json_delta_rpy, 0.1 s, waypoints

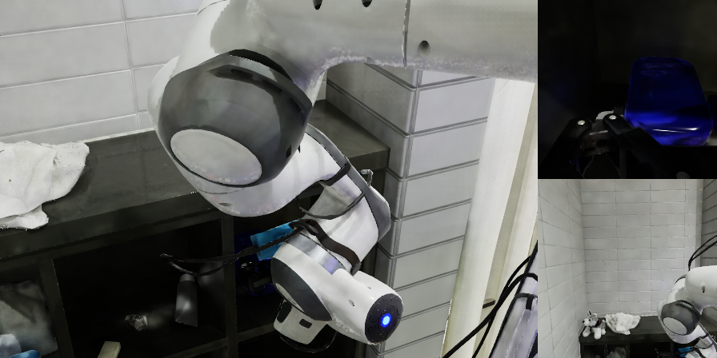R 519 -305 -225, 82 -46 -34, -48 -87 1, 73. Camera 71 422 441, 44 -74 -51, -86 -51 0

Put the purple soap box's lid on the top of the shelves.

{"arm": {"position": {"x": -54.0, "y": 35.3, "z": 68.4}, "rotation": {"roll": 2.9, "pitch": 3.4, "yaw": -7.7}, "grip": 0.36}}
